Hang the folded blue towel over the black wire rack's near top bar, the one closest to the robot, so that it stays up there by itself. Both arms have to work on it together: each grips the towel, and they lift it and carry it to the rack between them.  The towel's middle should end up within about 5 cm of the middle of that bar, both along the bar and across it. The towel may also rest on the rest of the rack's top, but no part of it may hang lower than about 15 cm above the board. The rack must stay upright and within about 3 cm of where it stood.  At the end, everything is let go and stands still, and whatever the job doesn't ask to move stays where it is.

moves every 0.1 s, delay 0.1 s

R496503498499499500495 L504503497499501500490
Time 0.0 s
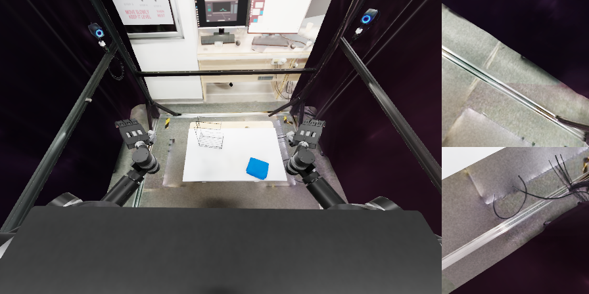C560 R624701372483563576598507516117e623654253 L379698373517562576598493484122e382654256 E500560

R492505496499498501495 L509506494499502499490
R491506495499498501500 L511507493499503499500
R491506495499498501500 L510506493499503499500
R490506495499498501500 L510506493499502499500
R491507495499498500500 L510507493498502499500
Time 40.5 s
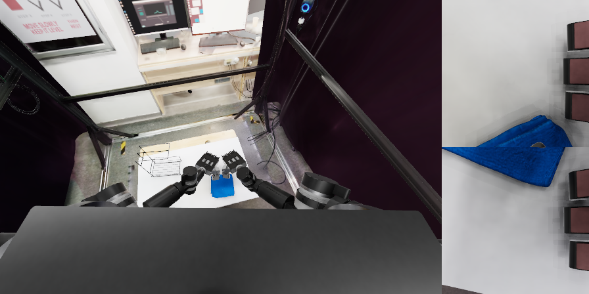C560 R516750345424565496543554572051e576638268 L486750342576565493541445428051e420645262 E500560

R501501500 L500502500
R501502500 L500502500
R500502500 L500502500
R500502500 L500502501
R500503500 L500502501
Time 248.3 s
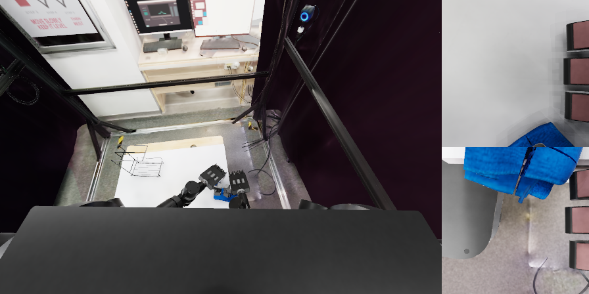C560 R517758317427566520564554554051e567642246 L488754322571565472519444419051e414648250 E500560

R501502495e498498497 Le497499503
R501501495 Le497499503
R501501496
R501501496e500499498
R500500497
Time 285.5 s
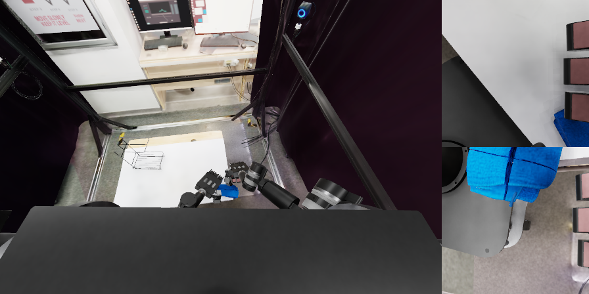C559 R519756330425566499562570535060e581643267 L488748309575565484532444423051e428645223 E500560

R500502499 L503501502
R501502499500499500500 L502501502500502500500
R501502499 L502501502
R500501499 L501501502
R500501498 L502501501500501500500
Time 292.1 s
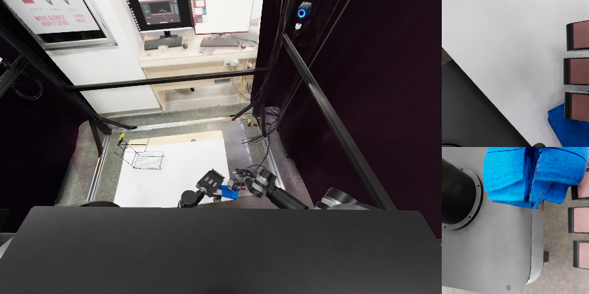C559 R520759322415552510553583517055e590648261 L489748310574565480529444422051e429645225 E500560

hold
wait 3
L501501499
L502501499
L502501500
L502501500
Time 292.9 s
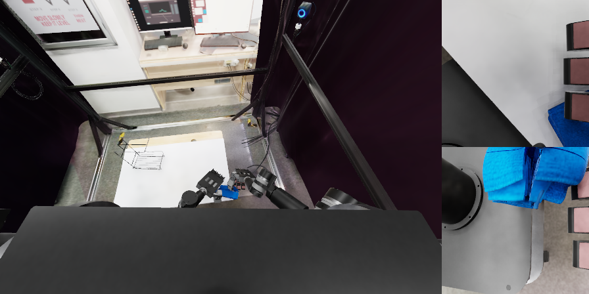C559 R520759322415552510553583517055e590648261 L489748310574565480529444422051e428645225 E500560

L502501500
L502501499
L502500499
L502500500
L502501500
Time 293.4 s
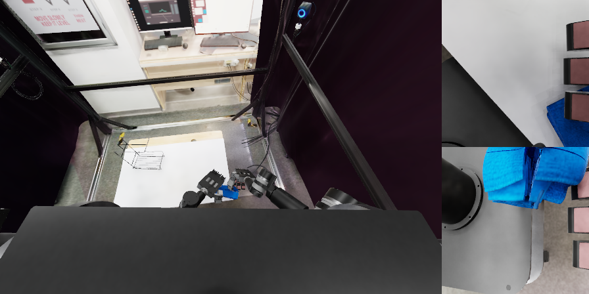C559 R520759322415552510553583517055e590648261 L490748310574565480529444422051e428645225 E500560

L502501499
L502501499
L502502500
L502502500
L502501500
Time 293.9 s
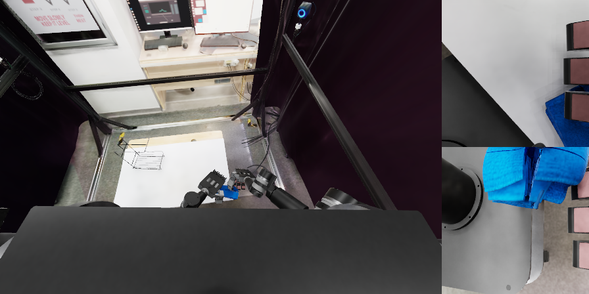C559 R520759322415552510553583517055e590648261 L491749310574565480529444422051e428645226 E500560

L502501500
L501502500
L500502500
L500502500
L500502500
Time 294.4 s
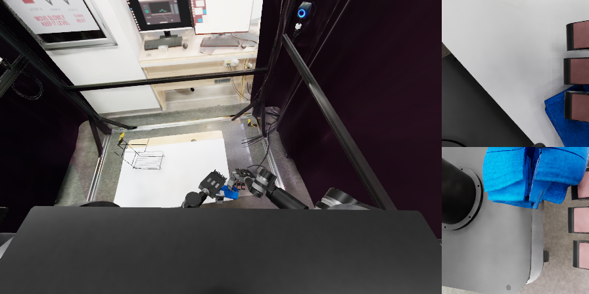C559 R520759322415552510553583517055e590648261 L492750309574565480529444422051e427646227 E500560

L499502500
L500502500
L500502500
L500502501
hold
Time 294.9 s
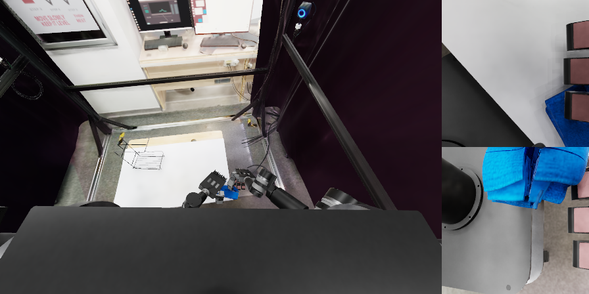C559 R520759322415552510553583517055e590648261 L492751309574565480529444422051e426646228 E500560

L500502500
L500503500
hold
hold
hold
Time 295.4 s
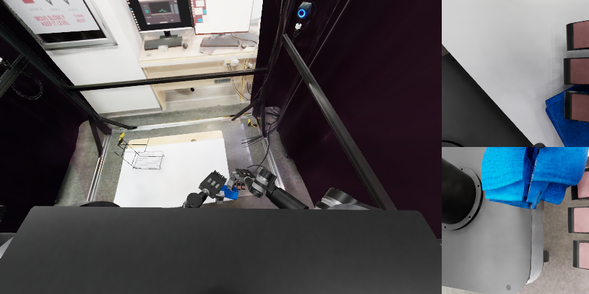C559 R520759322415552510553583517055e590648261 L492752310574565480529444422051e425647230 E500560

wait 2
R500499500
R500498500
R500498499
R500498499499500500494
R500499498499500500494
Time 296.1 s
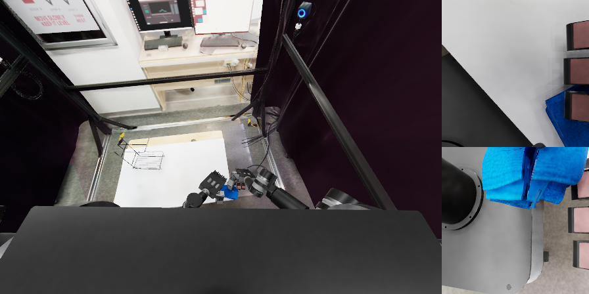C559 R520758322415552509553583517052e591648261 L492752310574565480529444422051e425647230 E500560

R500499499
R500499499
R500499498
R500500497
R500500497
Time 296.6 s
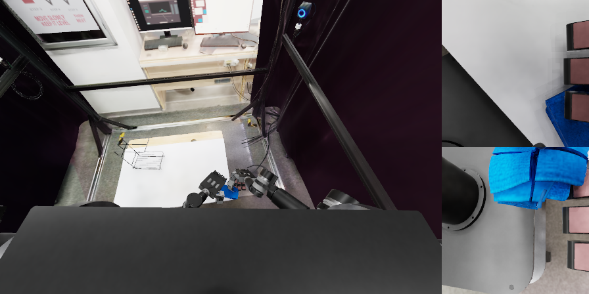C559 R520758321415552509553583516049e591649260 L492752310574565480529444422051e425647230 E500560

R500500498
R500501498
R499501498
hold
hold
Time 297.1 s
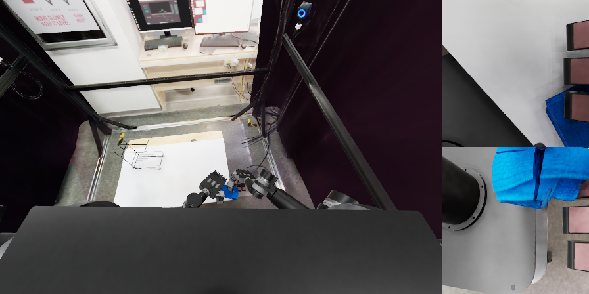C559 R520758320415552509553583516049e591649259 L492752310574565480529444422051e425647230 E500560

hold
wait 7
R500501500500500500491
R500502501500500500491
R500502502
R500501502
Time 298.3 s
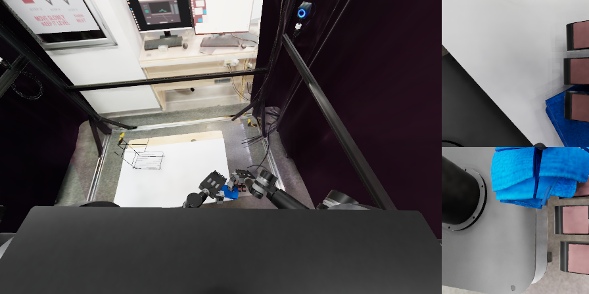C559 R520758320415552509553583516040e591649259 L492752310574565480529444422051e425647230 E500560

R500501501
R499502501501500500495
R499502501501500500495
R499502501
R499502502
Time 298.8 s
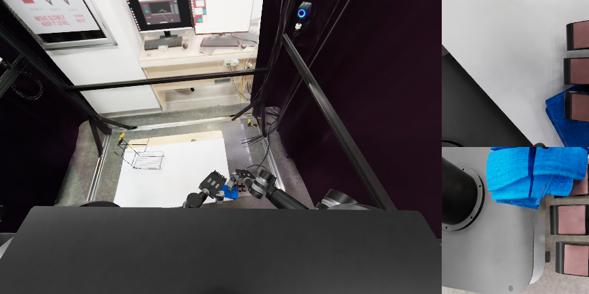C559 R519759320415552510553583517034e590648260 L492752310574565480529444422051e425647230 E500560

R499502502
hold
R499501501500500500495
R499501502500500500495
R499502502
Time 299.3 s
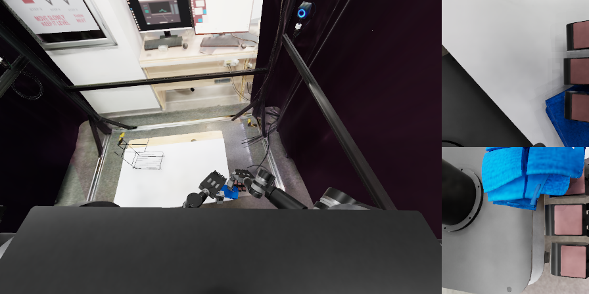C559 R519760321415552510553583517028e589648261 L492752310574565480529444422051e425647230 E500560

R499502502
hold
R500501501
R499502502
R499502502
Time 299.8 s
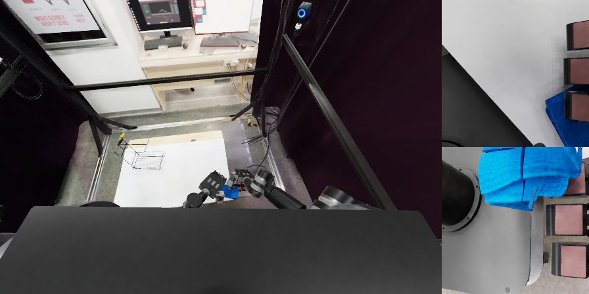C559 R519760322415552510553583517029e587647262 L492752310574565480529444422051e425647230 E500560

hold
hold
hold
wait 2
R499501501500501500491
R498501502499501500491
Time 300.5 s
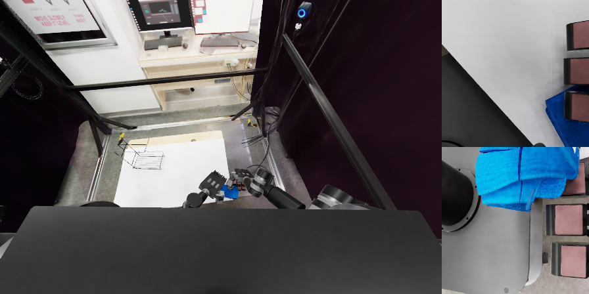C559 R518761322415552510553583517024e586646263 L492752310574565480529444422051e425647230 E500560

R498501502
R499502503
R499501501
R499501501500500500493
R499502502500500501493
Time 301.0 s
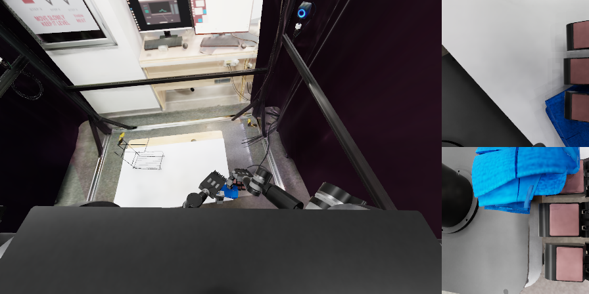C559 R518761323415552510553583516015e584645265 L492752310574565480529444422051e425647230 E500560

R499502502
R499502501
hold
R499501501
R499502502
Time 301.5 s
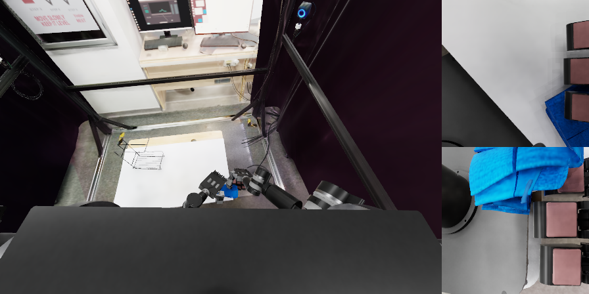C559 R517762324415551509552584516012e582644266 L492752310574565480529444422051e425647230 E500560

R499502502
hold
R500500500500500500490
R500499500500500500490
hold
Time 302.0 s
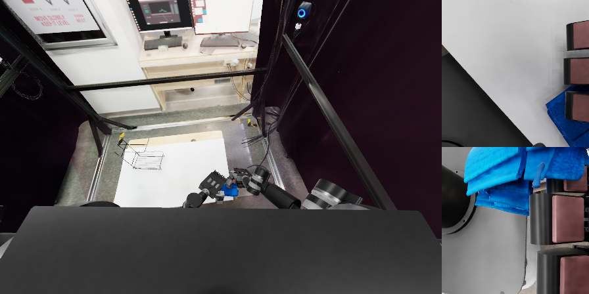C559 R517762324415551509552584517000e581643267 L492752310574565480529444422051e425647230 E500560

hold
hold
hold
hold
hold
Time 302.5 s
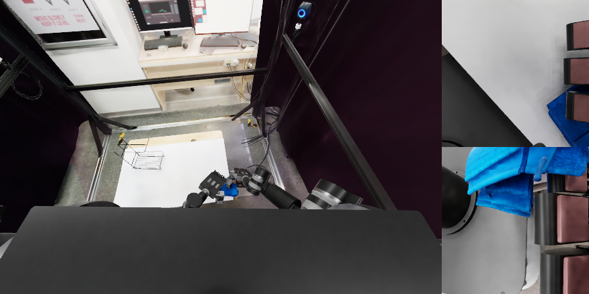C559 R517762324415551509552584516000e581643267 L492752310574565480529444422051e425647230 E500560

hold
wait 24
L500499500
L499498500
L499498499
L500498499
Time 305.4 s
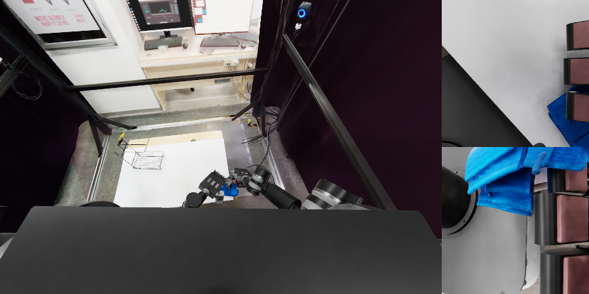C559 R517762324415551509552584516000e581643267 L492751310574565480529444422051e426647229 E500560

L500498500
L499498500500501500500
L499498499
L499498499
L499498500
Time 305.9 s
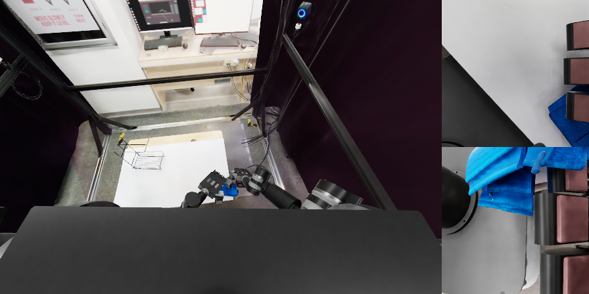C559 R517762324415551509552584516000e581643267 L491750309573565480528444422051e427646227 E500560

L499497500
L500497500
L500498499500501500500
L499498499
L499498500
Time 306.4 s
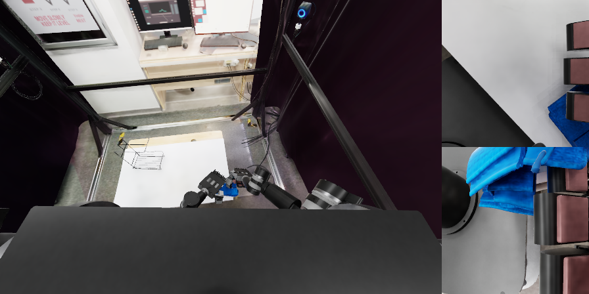C559 R517762324415551509552584516000e581643267 L491749309573565479527444422051e428645226 E500560

L499498500
hold
L499499501
L499498502500501500500
L499498501
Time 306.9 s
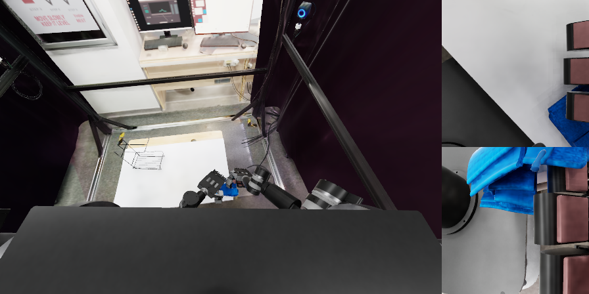C559 R517762324415551509552584516000e581643267 L491748310573565479527444421051e429645225 E500560

L498499501
L498499501
L499499501500501500500
L499499502
L498498502
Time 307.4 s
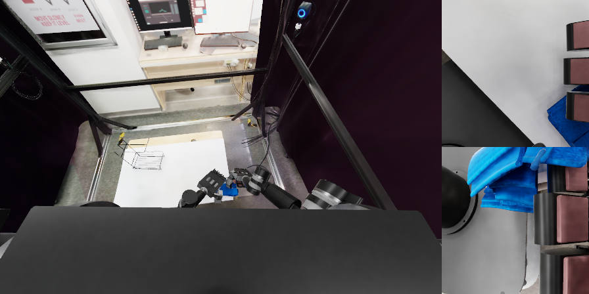C559 R517762324415551509552584516000e581643267 L490747310573565478526444421051e429644225 E500560

L499498501
L499499501500501500500
L498499502
L498498502
L499498501
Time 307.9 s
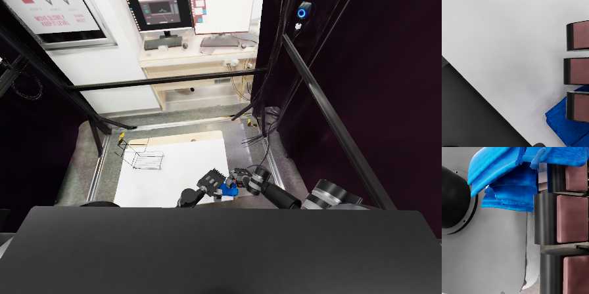C559 R517762324415551509552584516000e581643267 L490746311573565477525444421051e430644225 E500560

L499499501
L498499501500501500500
L499498501
L499499502
L499499502
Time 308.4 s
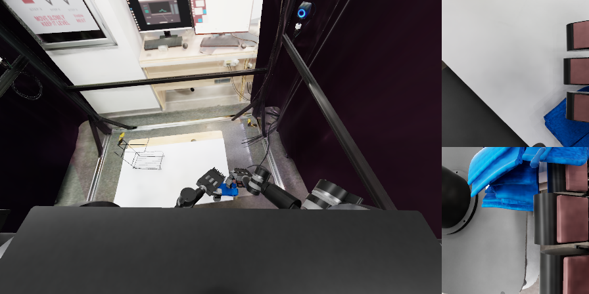C559 R517762324415551509552584516000e581643267 L489745312572565477524444421051e430643225 E500560

L498498501500501500500
L498498501
L498499501
L499499501
L499499501500501500500e495503500
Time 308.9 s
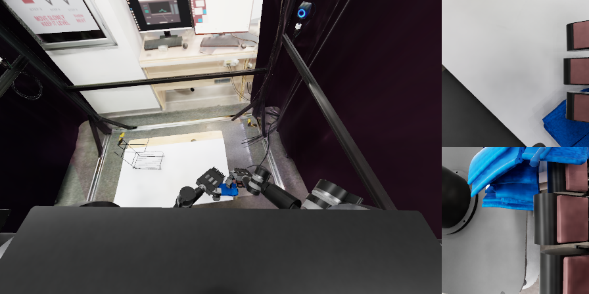C559 R517762324415551509552584516000e581643267 L489744313572565476523444420051e431643225 E500560

L498499502e495503500
L497500502
L499499501
L499499502
L499500502
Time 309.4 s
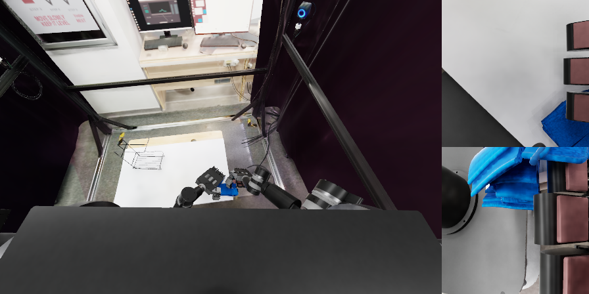C559 R517762324415551509552584516000e581643267 L488744313572565475523444420051e430644225 E500560

L499500502
L499500503500501501500
L499500503
L500500503e494504502
L499500502e493505502
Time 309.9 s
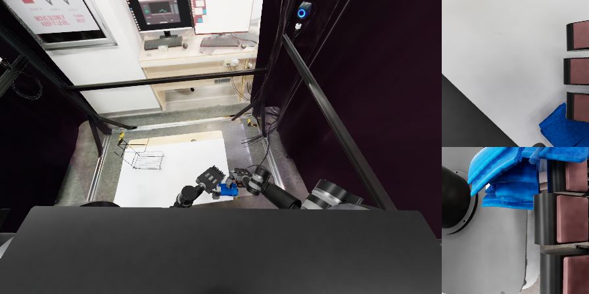C559 R517762324415551509552584516000e581643267 L488744314572565475522444420051e430644226 E500560

L497500503
L499500502
L499500502500501500500
L499500503
L499500503
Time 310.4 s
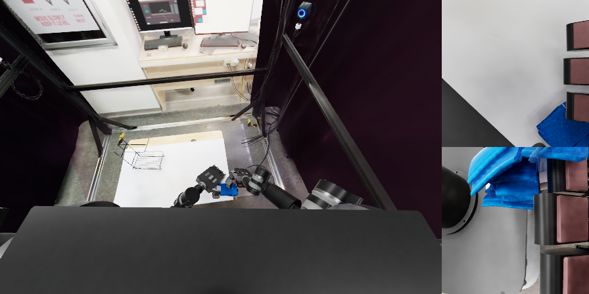C559 R517762324415551509552584516000e581643267 L488744316571565474522444420051e428645227 E500560

L499500502
L499500502
L499500503
L499499503500501500500
L499499502
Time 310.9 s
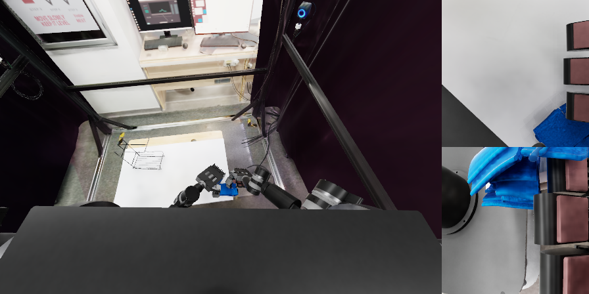C559 R517762324415551509552584516000e581643267 L488743317571565474521444420051e428645229 E500560

L499500502
L499500502
L499500503
L499500503
L499500502500501500500
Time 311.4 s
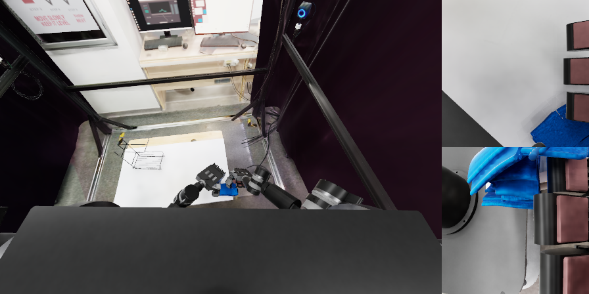C559 R517762324415551509552584516000e581643267 L488743318571565473521444419051e428645230 E500560

L499500502e495503503
L499500503
L499500503
L499500502
L499500502
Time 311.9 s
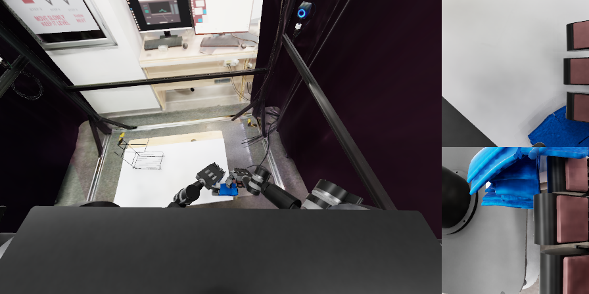C559 R517762324415551509552584516000e581643267 L488743319571565473520444419051e427646231 E500560

L499499503
L499499503500501500500
L500500502
L499500502
L499500502
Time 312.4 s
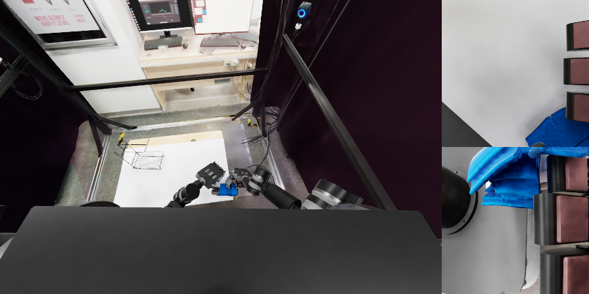C559 R517762324415551509552584516000e581643267 L487743320571565472519444419051e426646232 E500560

L499500503
L499500503
Le495503502
L499500501500501500500e494503502
L498501502
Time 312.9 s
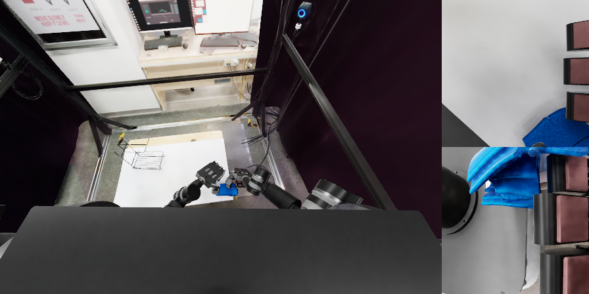C559 R517762324415551509552584516000e581643267 L487743321571564472519444419051e425647233 E500560

L500500503
L500500503
L500500503
L500501502
L500501502
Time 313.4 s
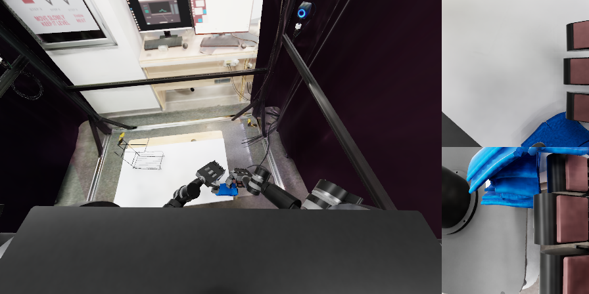C559 R517762324415551509552584516000e581643267 L487743323570565471519444419051e425647235 E500560

L500500503
L500500503
L500501502
L500501502
L500500503
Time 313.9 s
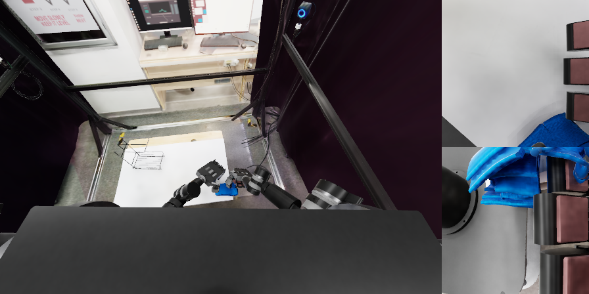C559 R517762324415551509552584516000e581643267 L487743324571565471518444419051e425647236 E500560

L500500503
L500500503e494503505
L500501503e494503505
L499501503501502501500
L500500502
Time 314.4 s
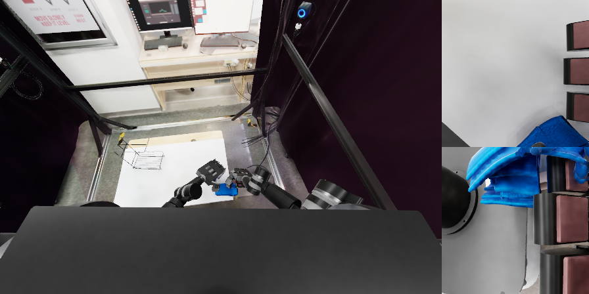C559 R517762324415551509552584516000e581643267 L488743325570565471518444419051e424648238 E500560

L499501502
L499501503
L500500503
L500500503
L500501502
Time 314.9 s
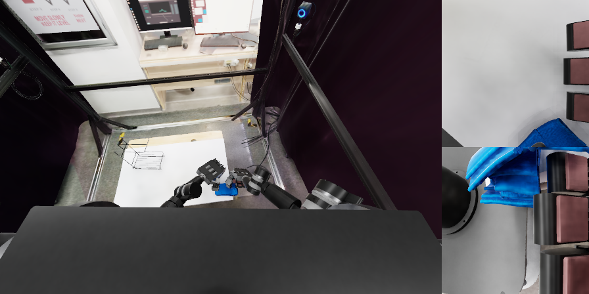C559 R517762324415551509552584516000e581643267 L488743326570565471518444419051e423648239 E500560

L500501502
L500500503
L500500503
L500501502
L500501502
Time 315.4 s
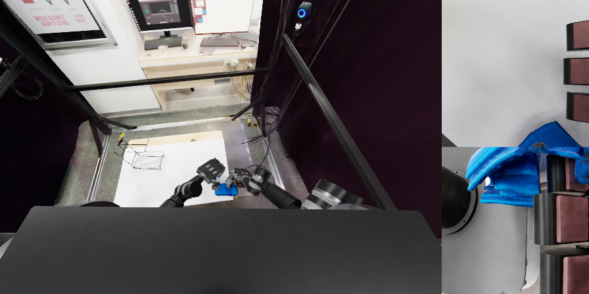C559 R517762324415551509552584516000e581643267 L488744328570565471518444419051e423648241 E500560

L500500503500501500500
L499500502
L499501502
L500501502
L500501503
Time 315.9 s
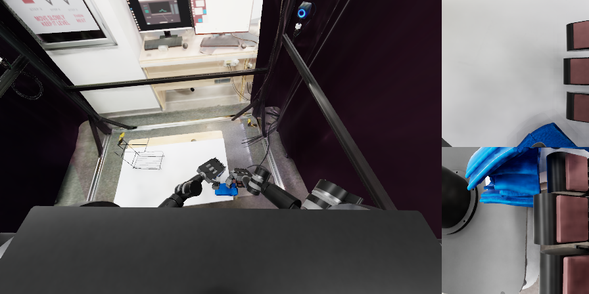C559 R517762324415551509552584516000e581643267 L488744329570565471517444419051e422648242 E500560

L500502503
L500502502
L500501502
L500501502
L500501502
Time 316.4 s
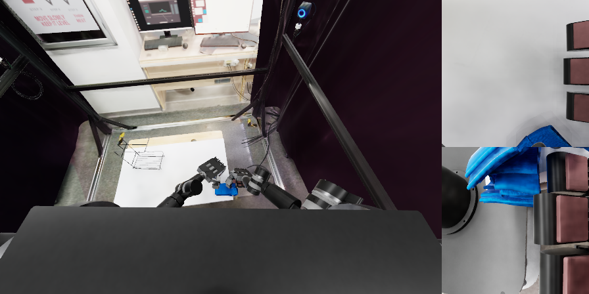C559 R517762324415551509552584516000e581643267 L488744330570565471517444419051e422648244 E500560

L500501503
L499502503
L499502502
L500501502
L500501502
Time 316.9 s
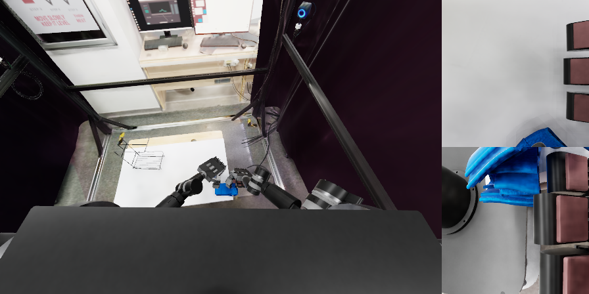C559 R517762324415551509552584516000e581643267 L488745331570565471517444419051e422648246 E500560

L500501503
L500501503
L500501502
L500502502
L500502502
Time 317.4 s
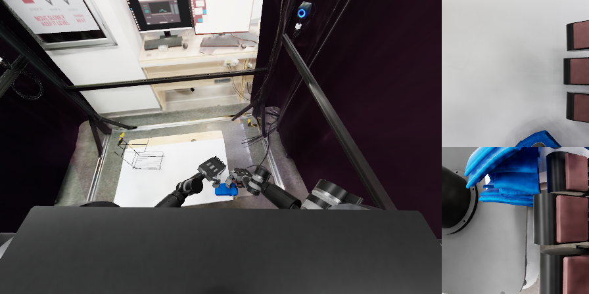C559 R517762324415551509552584516000e581643267 L489746332570565471517444419051e422647248 E500560

L499501503
L499501503
L500501502
hold
hold
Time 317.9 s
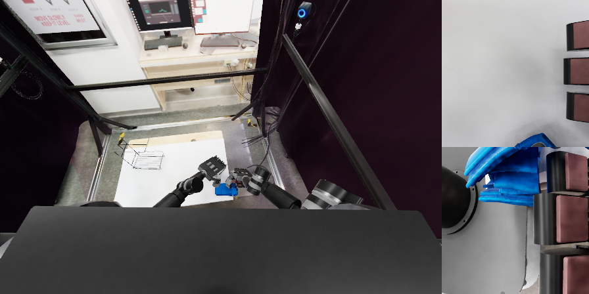C559 R517762324415551509552584516000e581643267 L489746333570565471517444419051e422647249 E500560

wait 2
L500501501
R500500500501501500500 L500502501500499500500
R500499501 L500503501
R500499500500501501500 L501503500499499500500
L500502501500498500500
